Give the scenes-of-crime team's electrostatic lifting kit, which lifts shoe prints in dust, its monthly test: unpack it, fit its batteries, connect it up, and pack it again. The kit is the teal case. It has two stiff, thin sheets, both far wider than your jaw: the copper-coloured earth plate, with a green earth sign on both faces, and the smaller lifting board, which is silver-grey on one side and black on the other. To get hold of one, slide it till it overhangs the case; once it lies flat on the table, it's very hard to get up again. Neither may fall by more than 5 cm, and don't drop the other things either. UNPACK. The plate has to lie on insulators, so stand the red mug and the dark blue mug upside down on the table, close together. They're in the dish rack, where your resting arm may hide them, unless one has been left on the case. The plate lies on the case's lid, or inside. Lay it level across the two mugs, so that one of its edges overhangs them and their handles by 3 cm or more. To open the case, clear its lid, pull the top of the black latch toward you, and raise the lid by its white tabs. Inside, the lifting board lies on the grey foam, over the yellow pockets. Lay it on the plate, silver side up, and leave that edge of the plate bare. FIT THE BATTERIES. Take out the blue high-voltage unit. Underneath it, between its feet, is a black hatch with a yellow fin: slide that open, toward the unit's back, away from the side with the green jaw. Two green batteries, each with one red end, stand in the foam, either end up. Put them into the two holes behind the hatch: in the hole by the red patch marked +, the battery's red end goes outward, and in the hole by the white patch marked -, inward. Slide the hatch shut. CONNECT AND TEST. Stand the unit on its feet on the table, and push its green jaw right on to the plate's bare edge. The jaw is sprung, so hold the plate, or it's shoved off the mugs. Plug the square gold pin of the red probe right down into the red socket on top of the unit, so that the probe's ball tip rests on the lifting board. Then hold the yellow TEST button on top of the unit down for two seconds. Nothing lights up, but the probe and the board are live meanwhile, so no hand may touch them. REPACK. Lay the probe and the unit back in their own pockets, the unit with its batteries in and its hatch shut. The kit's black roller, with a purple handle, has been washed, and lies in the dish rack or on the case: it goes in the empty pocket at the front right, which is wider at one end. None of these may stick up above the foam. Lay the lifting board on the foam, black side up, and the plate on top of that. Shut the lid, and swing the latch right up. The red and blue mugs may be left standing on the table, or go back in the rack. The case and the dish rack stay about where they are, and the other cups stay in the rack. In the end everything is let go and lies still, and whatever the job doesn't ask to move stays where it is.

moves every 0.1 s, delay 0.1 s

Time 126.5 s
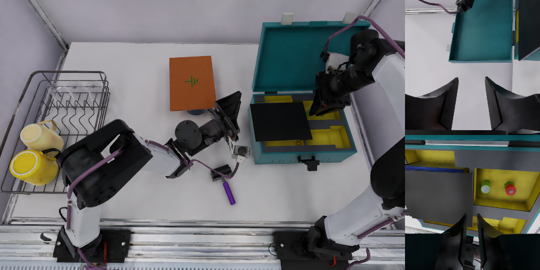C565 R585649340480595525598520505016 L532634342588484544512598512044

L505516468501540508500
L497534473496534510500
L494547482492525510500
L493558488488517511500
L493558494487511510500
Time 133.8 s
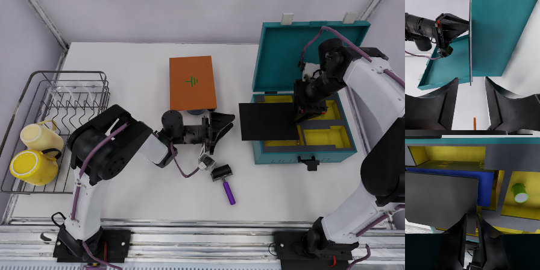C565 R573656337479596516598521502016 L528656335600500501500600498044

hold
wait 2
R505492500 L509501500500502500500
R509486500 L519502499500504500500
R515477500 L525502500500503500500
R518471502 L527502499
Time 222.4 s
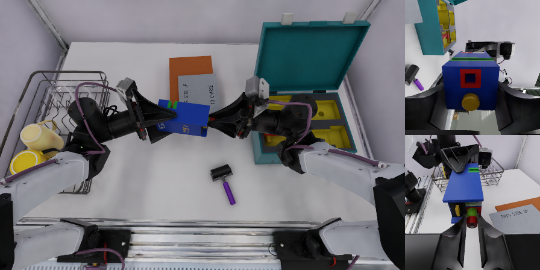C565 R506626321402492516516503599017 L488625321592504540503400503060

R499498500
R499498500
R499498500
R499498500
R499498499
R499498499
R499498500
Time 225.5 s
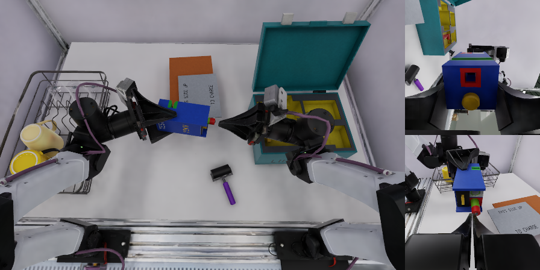C565 R513625319403486519519500598000 L488625321591504540503400504060

R502504507498505501500
R502504507498504501500
R502505506498504501500
R502505506498504501500
R502505505497504500500
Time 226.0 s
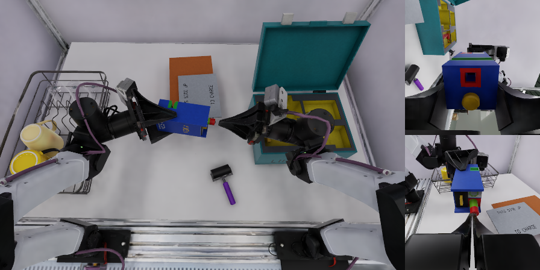C565 R513625319403486520521500598000 L488625321592504540503400504060

R502505503497503500500
R502504501
R501505500
R501505499
R501504499
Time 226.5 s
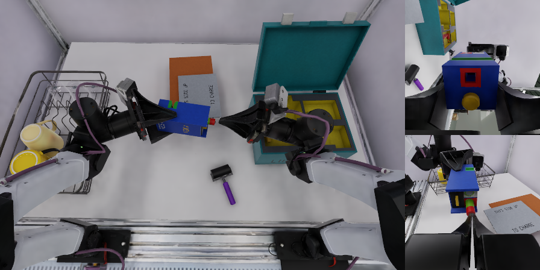C565 R514625321404485524524501597000 L488625321592504540503400504060

R500503499
R500502499
hold
hold
hold
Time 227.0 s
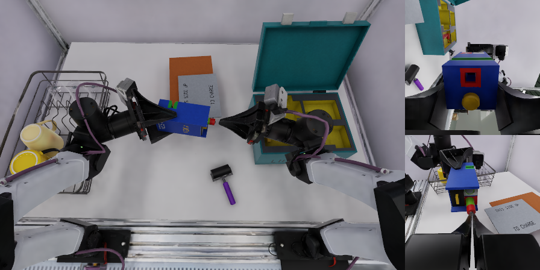C565 R514626321404486524524502597000 L488625321592504540503400504060

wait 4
R498500499501499500500
R497501498500498500500
R497501498
R497501498
R494501499
R491500499501496500500
R489499500501496500500
R488496502502496500500
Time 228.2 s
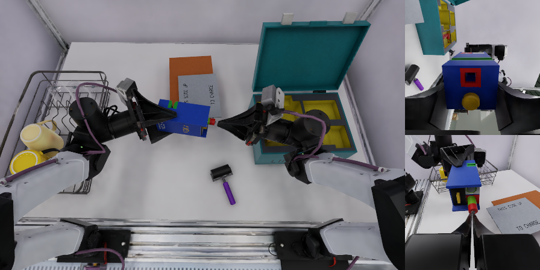C565 R512628320403487523522504597000 L488625321592504540503400504060

R488491503503496501500
R487489505504496501500
R488491505503496501500
R487492504503496501500
R488492504503496501500
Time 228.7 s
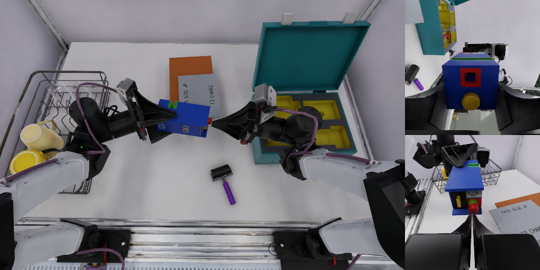C565 R509628320403488519519505598000 L488625321592504540503400504060

R489492503503496501500
R490492504503497501500
R489492503503497501500
R488492502503496501500
R486493502503496501500
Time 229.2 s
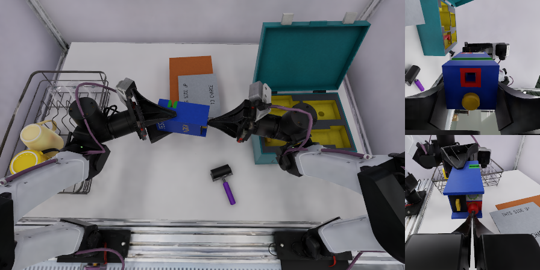C565 R507629321402488517517505598000 L487625322591504541503400503060

R488493500503496501500 L501499498
R490494500503497501500 L501499497
R496494502503498501500 L501498498
R497494502 L501498498
R497494502 L500498498
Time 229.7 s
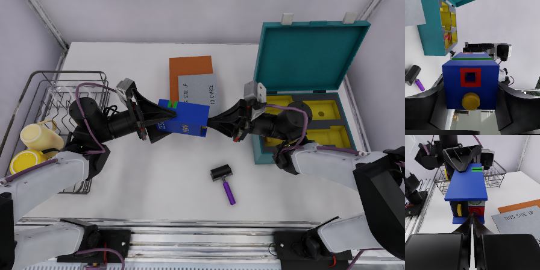C565 R504628321402487515514504599000 L487626322591505541504400504060

R497494502 L500499498
R497494502 L500499499
R498495501
R499496500
R499497500
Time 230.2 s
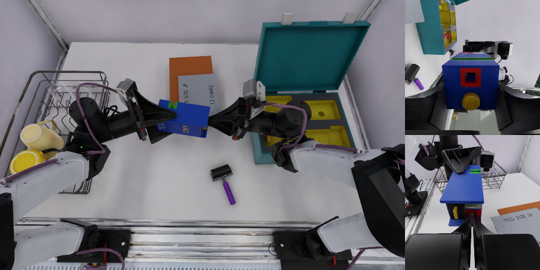C565 R503628322402487513513503599000 L488625321592505540503400504060

R499498500
hold
hold
hold
hold
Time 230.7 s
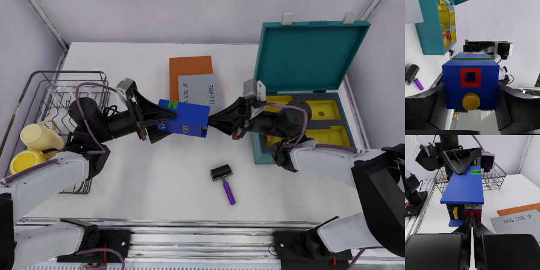C565 R503627322402486513513502599000 L488625321592504540503400503060

R509496499
R518492498
R521490490
R522489484
R517493482
R510501481497500499500
R507507485495501498500
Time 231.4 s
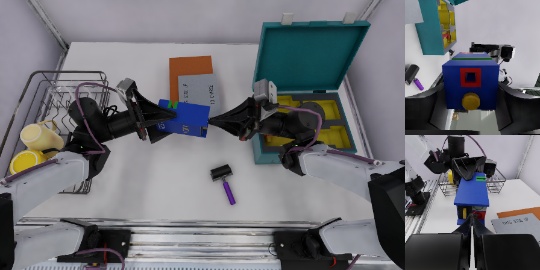C565 R507622318402484511511498599000 L488625321592504540503400503060

R505510486494502498500
R505509487495502498500
R503509488495502498500
R503509489495503498500
R503509490495503498500
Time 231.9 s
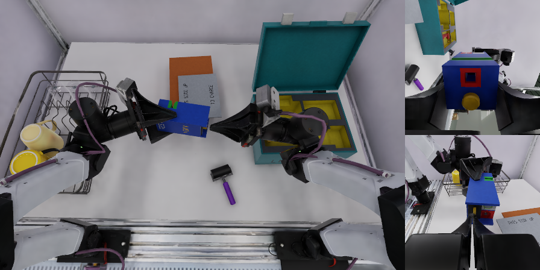C565 R507621314402485510510499600000 L488625321592504540503400503060

R504509492496504499500
R504510496497504499500
R505511499496504498500
R505509500497504498500
R505508500497504498500
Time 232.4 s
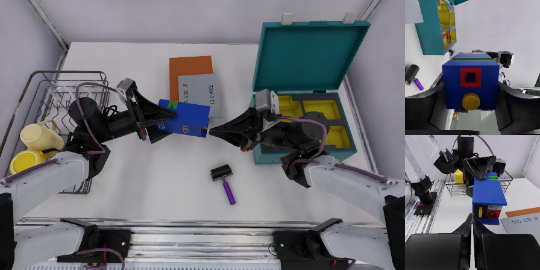C565 R507622311402485510510501600000 L488625321592504540503400503060

R505508500498503499500
R504507500498503499500
R503506501
R502503502
R501500501
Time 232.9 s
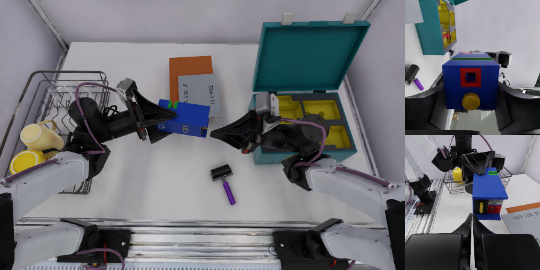C565 R508624311402486513512503599000 L488625321592504540503400503060

R501500501
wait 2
R495500500
R491499501
R487499503
R484499505
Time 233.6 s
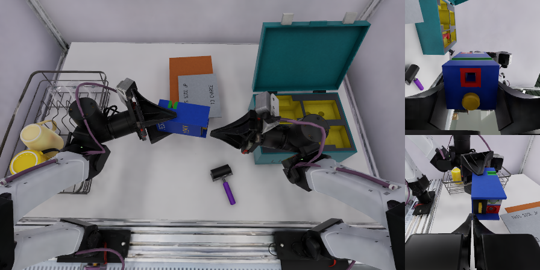C565 R508624311402486514513503599000 L488625321592504540503400503060

R487498506
R491497507
R494495506
R495495505
R496495509
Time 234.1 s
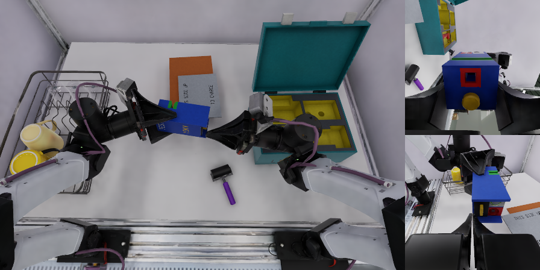C565 R505625311402487514514504599000 L488625321592504540503400503060

R496495514
R498495517
R500496517
R502495516
R502495515
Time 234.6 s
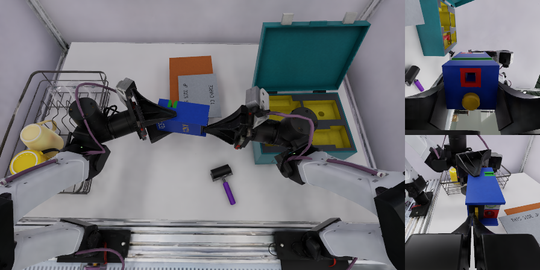C565 R504625315402488514513504599000 L487625322591504541503400503060

R503495515 L500500497
R502495514 L500500497
R503494514 L501500497
R503494514 L501500497
R502494511 L501500497
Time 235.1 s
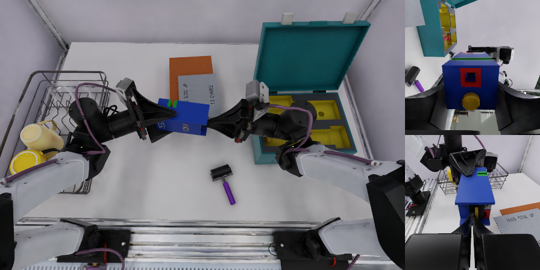C565 R504625319402488513513503599000 L487625322591504542503400503060

R502494509 L501500497
R502494507 L500500497
R501494506 L500500497
R501494506 L500500498
R501494506
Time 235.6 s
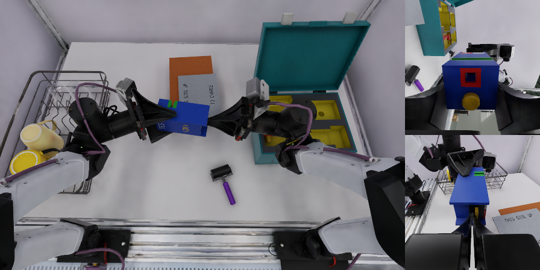C565 R505625320402488513512504599000 L487625321591504541503400503060

R501494505
R501494505
R501494504
R501495504
R501497504
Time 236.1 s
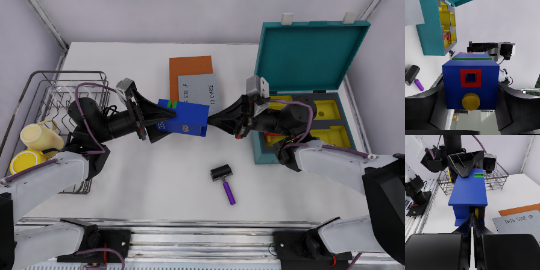C565 R505624320401487511511504599000 L487625321591504541503400503060

R501498504
R501498503
R501498503
R501499503
R501499503
R501499503
R501499503
R501499503
R501499503
R501499503
R501499503
R500499502
R500499502
R500499502
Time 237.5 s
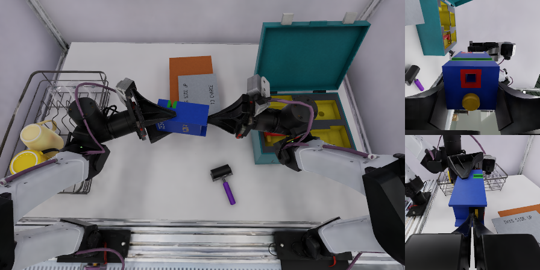C565 R505624321402487512512503599000 L487625321591504541503400503060

hold
hold
hold
hold
R499501497
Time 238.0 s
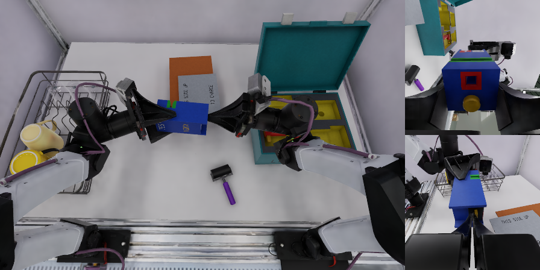C565 R505623322402486514513503599000 L487625321591504541503400503060

R499501497
R514501497 L488499506507498505490
R529501496 L475498513513497510490
R527501513488504499500 L474502519523496520490
R516502522474506499500 L479500524532495527490
R494510525461505498500 L484501526539494534490
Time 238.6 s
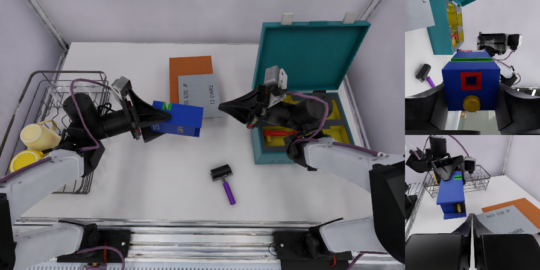C565 R514621330404485525525503597000 L483628323591509540513401494060

R484516531452507497500 L482508524539495538490
R483529532446510494500 L477516520537496542490
R481545529441511492500 L473521516535498545490
R483553522439512490500 L469520509534502547490
R484556516440514489500 L465518503533506548490
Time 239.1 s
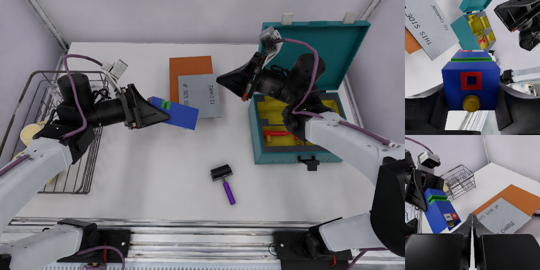C565 R512618349412499547543538582000 L479630327586527544547425454060

R486555509442515487500 L462514498531511548490
R487553503444516486500 L460511495529515548490
R485551500446516484500 L459509492526520547490
R484550498447517482500 L458507489524524547490
R476543500455513484500 L459508489519529545490
